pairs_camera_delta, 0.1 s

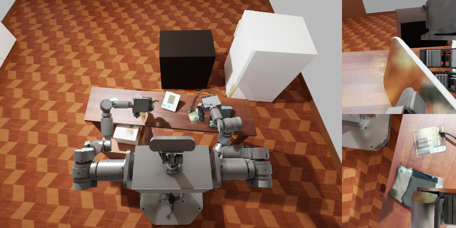R 232 -10 1166, 0 67 74, -46 66 -59, 122, tips -60 -29 152, -101 -167 147, -78 -189 143, -6 -90 64. L -200 -61 1301, -34 -5 94, 86 -42 29, 12, tips -57 95 114, -57 117 114, -29 126 115, -11 105 33. Camera 1247, 0 -46 -89

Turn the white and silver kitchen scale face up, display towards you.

R: position x=+0 y=+0 z=+0 grip=+2 thumb thumb_x=+0 thumb_y=-1 thumb_z=+0 index index_x=+0 index_y=+0 index_z=+0 middle middle_x=+0 middle_y=+0 middle_z=+0 ring ring_x=+0 ring_y=+0 ring_z=+1 | L: position x=+5 y=+2 z=+1 rotation rx=-0.6 ry=-0.3 rz=+4.7 grip=-2 index index_x=+0 index_y=+0 index_z=+0 middle middle_x=+0 middle_y=-1 middle_z=+0 ring ring_x=+0 ring_y=+0 ring_z=+0
